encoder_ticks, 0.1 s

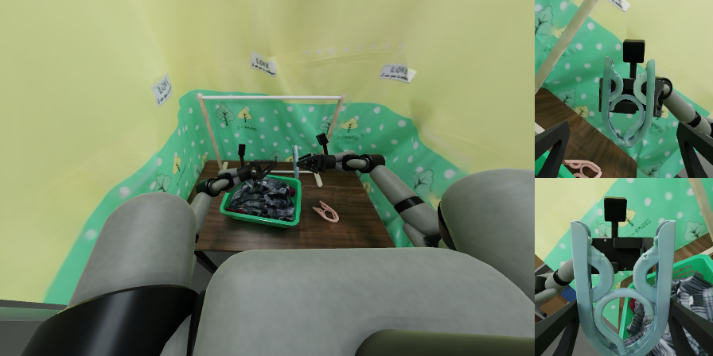R joints -9 38 -8 -107 48 40 -71, 505 -65 299, 1 100 -3, 82 -3 -57, 71. L joints 7 28 -3 -116 55 36 -56, 503 34 300, 26 -94 22, -80 -8 60, 89. Torso joints 697. Base. Camera 63 58 676, 69 -1 -72, -1 -100 0
1940,2486,1959,836,2593,2505,1241,71,2123,2367,2017,733,2677,2453,1408,89,697,0,0,2048

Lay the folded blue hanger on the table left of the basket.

1944,2472,1959,836,2597,2503,1245,67,2117,2358,2008,746,2670,2441,1391,89,697,0,0,2048
